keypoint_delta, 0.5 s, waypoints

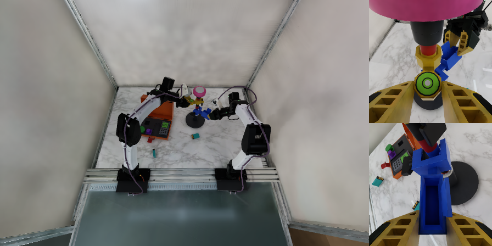R 187 806 525, -75 64 18, 53 42 73, 27. L 53 723 577, 87 47 14, 15 0 -99, 32. Camera 969, 2 87 50, 100 -2 0

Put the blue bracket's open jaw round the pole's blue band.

R494504505516512520488489480 L500500500495500532505500469
